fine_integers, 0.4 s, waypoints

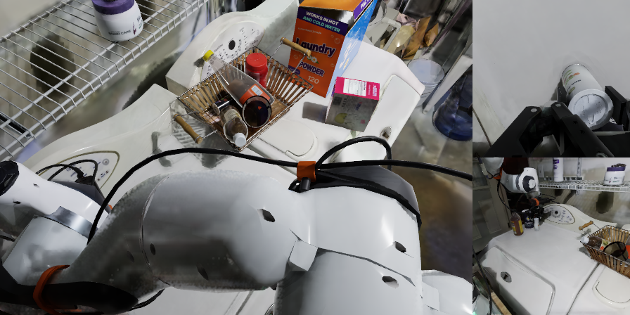R 563 181 69, 0 0 -100, -95 30 0, 41. Camera 175 163 790, 34 -46 -82, -79 -61 1
56323,18084,6870,-18566,25314,-4,4121

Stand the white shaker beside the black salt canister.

56325,18085,7077,-18581,25271,45,8151
